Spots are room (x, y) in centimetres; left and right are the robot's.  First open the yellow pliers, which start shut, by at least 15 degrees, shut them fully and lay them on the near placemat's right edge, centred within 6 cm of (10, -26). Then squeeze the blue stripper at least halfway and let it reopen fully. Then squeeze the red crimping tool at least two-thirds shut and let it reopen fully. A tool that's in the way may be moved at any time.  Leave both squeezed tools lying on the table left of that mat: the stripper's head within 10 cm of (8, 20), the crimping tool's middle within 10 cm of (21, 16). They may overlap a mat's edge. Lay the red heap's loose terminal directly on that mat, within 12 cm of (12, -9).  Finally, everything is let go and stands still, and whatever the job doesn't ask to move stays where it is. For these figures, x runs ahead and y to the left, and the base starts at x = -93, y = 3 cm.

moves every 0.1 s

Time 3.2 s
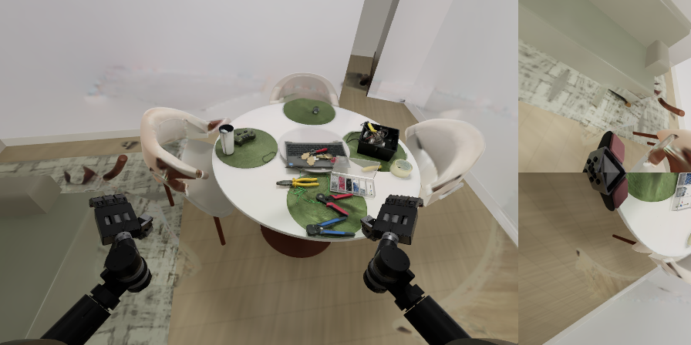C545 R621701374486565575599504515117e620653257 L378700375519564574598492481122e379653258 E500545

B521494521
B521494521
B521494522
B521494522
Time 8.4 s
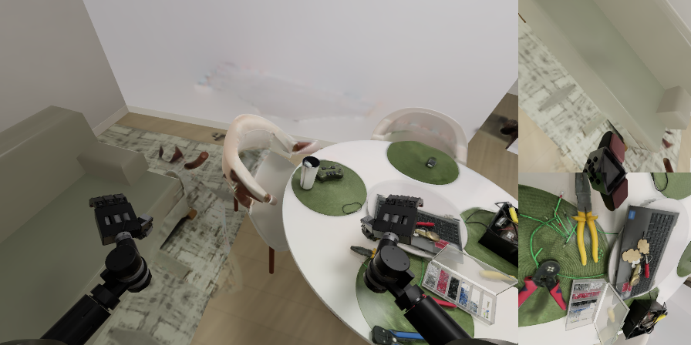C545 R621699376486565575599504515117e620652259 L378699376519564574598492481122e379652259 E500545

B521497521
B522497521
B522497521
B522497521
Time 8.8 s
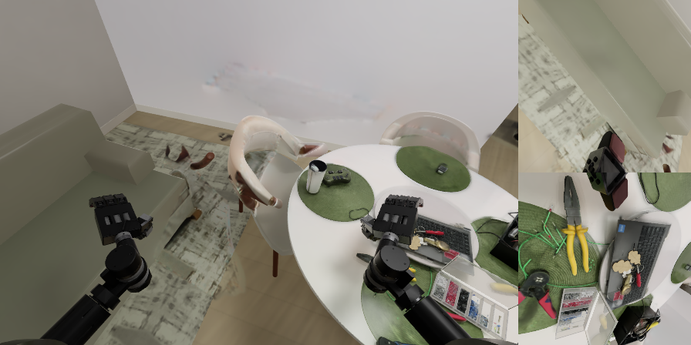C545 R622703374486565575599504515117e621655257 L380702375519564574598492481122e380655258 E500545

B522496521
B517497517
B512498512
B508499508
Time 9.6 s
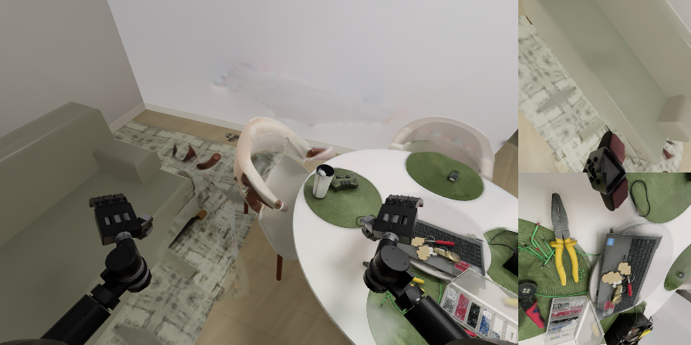C545 R617705375485565575599504516117e617658257 L374705374519564574598492482122e376657258 E500545

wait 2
R499502491500500501500
R498503482500500503500
R496506463499500506500
R495509448498500507500
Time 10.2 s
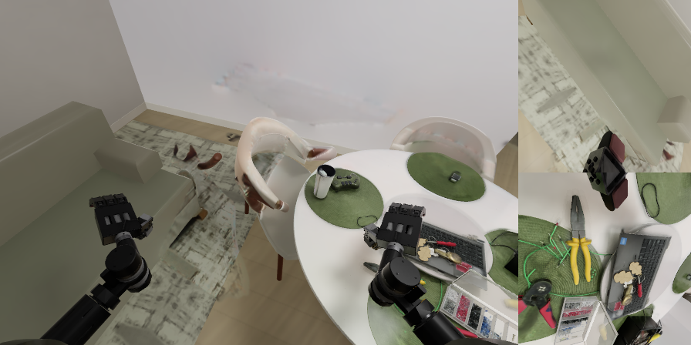C545 R615706366482564574598509516117e619659250 L374705374519564574598492482122e376657258 E500545

R495511440498500508500
R494511439498500509500
R494512437498500509500
R495512436498501509500
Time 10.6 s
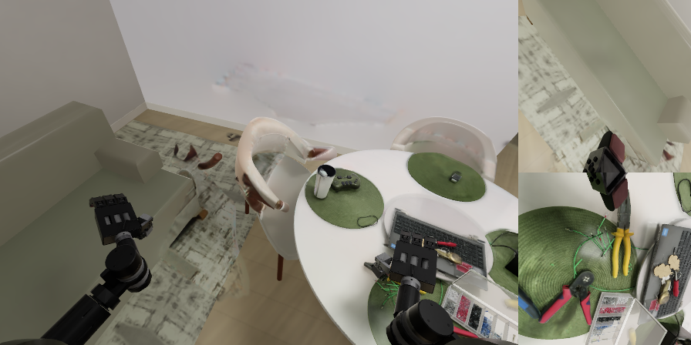C545 R612711337472563573596525515117e626658225 L374705374519564574598492482122e376657258 E500545

R495511439497500509495
R495510443498500508495
R497507458499500505500
R498505472498500503500
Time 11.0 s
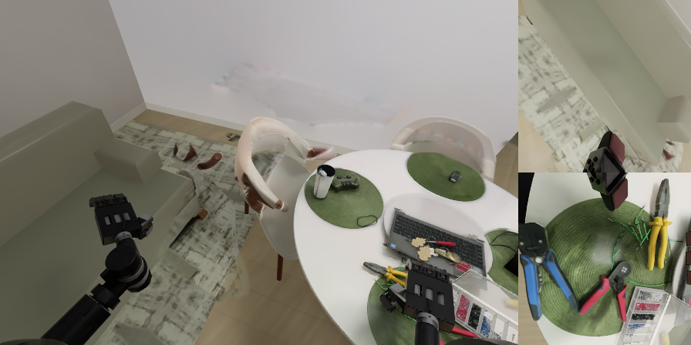C545 R611715316466562571593535514112e631654209 L374705374519564574598492481122e376657258 E500545

R499503487
R500501497
hold
hold
R502509502500499500500
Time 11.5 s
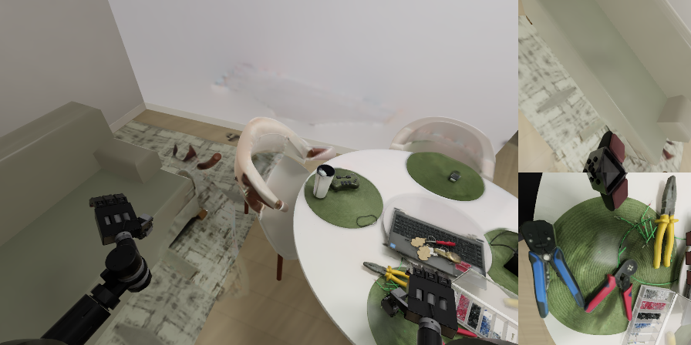C545 R610716314465562571592536514112e632653208 L374705374519564574598492482122e376657258 E500545

R505517505
R506524506500498500500
R506529506500497500500
R505524503
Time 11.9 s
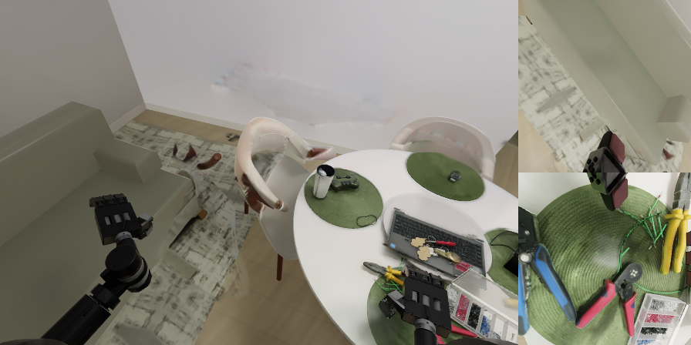C545 R613726316463561570592536516112e633654211 L374705374519564574598492482122e376657258 E500545

R502516501
R500513500
R499511500
R498506497
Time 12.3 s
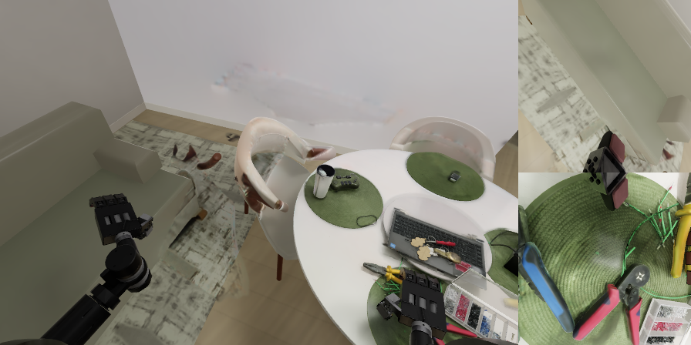C545 R613732316463562570592536517112e632655212 L374705374519564574598492482122e376657258 E500545

R497501494
R495500491
R494501490
R498501496
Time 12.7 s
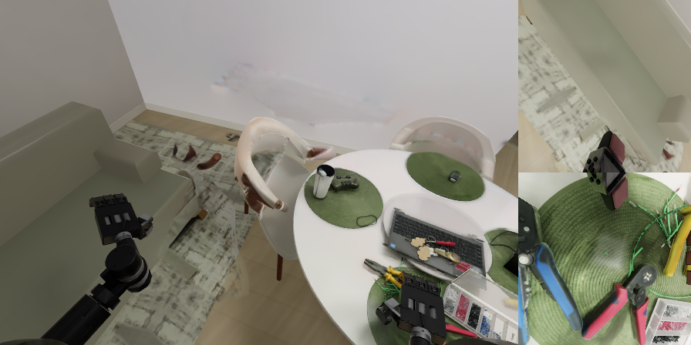C545 R611732313463562570592536517112e631654210 L374705374519564574598492482122e376657258 E500545

R501500502
R504500509
R507500513
R507499513
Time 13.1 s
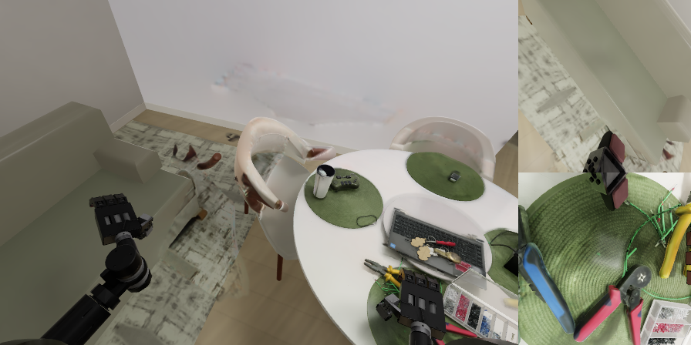C545 R613732317463562570592536517112e632655212 L374705374519564574598492482122e376657258 E500545

R506499512
R504499508
R502497504
R500488500
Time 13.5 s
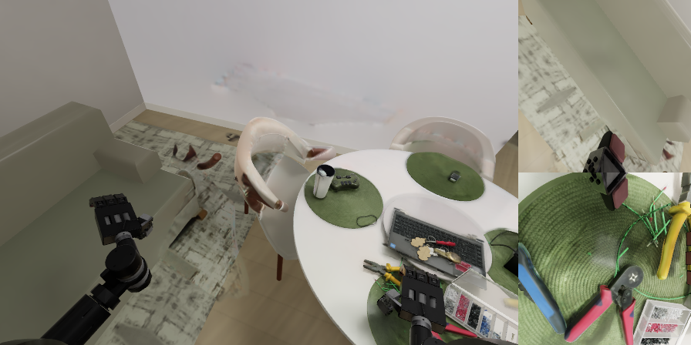C545 R614730320463562570592536517112e633655214 L374705374519564574598492482122e376657258 E500545

R500480499
R503481506501496495493
R507483514501492490493
R511488525500487483487
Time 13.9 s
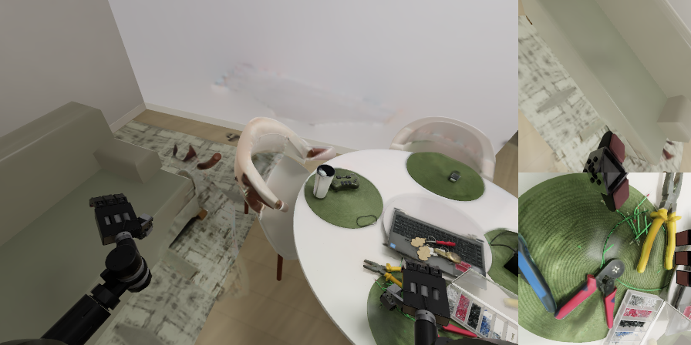C545 R616723324465566566594525525097e637654215 L374705374519564574598492482122e376657258 E500545

R515493534500483478486
R516494536500482477489
R518494537500481476487
R514495529501486482495
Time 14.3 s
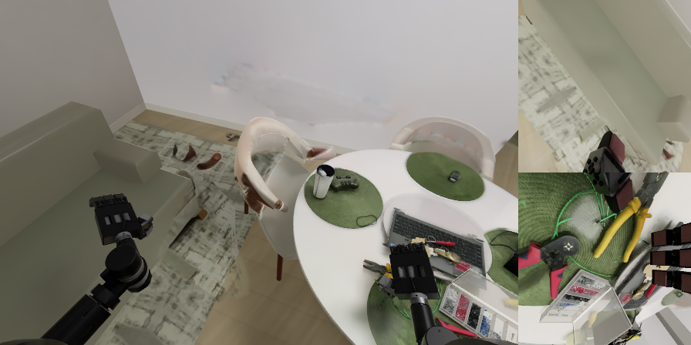C545 R623720339472577558586494550075e643654225 L374705374519564574598492482122e376657258 E500545

R510496520501490487493
R504499510500495494500
R502500503
hold
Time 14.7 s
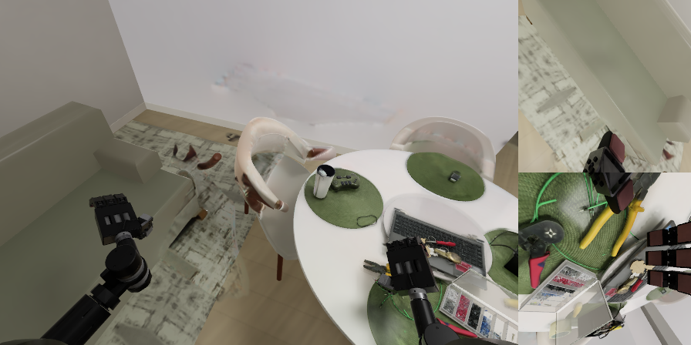C545 R625720342475579556582487555072e645653228 L374705374519564574598492482122e376657258 E500545

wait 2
R501505501
R503511502499499500500
R502519502
R502525501
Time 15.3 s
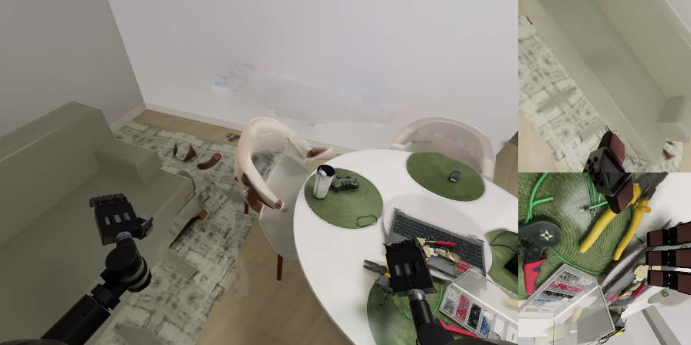C545 R626726343474579556582487556072e645654229 L374705374519564574598492482122e376657258 E500545

R500522501
R500517501
R500510500500498500494
R500505500500497500494
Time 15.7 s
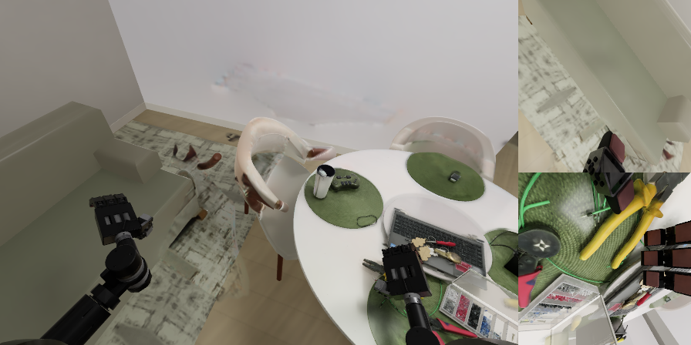C545 R626732343473579555581487557065e642655232 L374705374519564574598492482122e376657258 E500545

R501503501500497499491
R500501501501497499490
R500501500501498500489
R501501500500499500487
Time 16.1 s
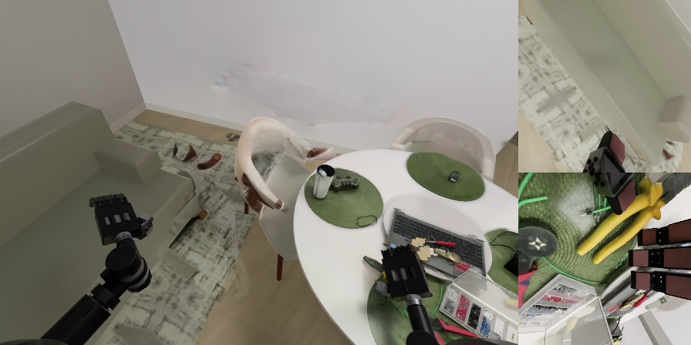C545 R626733344471578555579487560043e644654232 L374705374519564574598492482122e376657258 E500545

R501500500500499500489e497501496
R500500500500500500487e496501495
hold
hold
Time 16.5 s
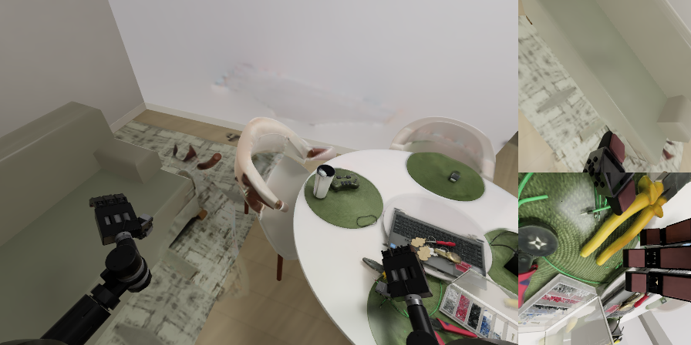C545 R626733344472579555579487560031e643655232 L374705374519564574598492482122e376657258 E500545

hold
hold
hold
hold
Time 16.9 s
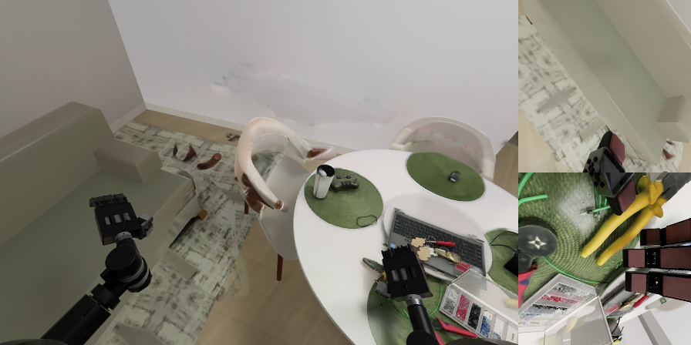C545 R626733344471579555579486560031e643655231 L374705374519564574598492482122e376657258 E500545

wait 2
R500496500
R500492500
R500482500
R500473500
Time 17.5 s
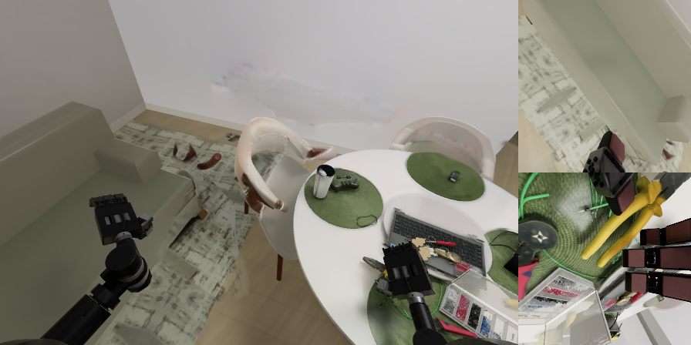C545 R626727344472579555579486560031e645654229 L374705374519564574598492482122e376657258 E500545

R501477500
R501483500
R501491500
R500498500
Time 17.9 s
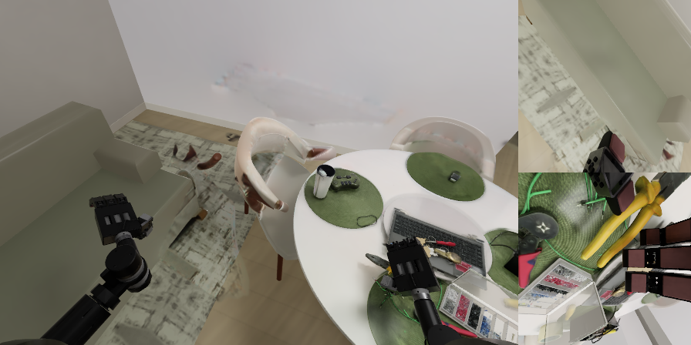C545 R626721344471579555579487560031e648652226 L374705374519564574598492482122e376657258 E500545

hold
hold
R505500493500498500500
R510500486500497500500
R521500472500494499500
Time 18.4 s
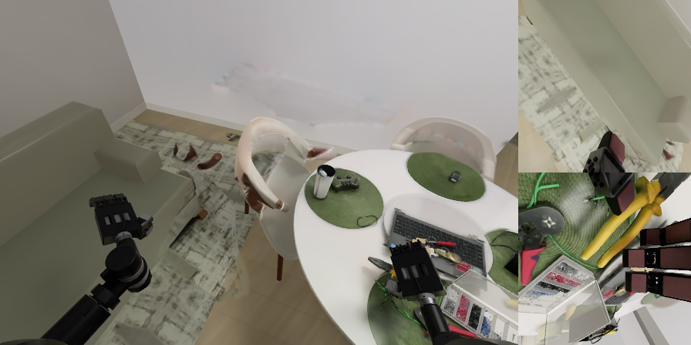C545 R629721339469578554576487563031e653649223 L374705374519564574598492482122e376657258 E500545

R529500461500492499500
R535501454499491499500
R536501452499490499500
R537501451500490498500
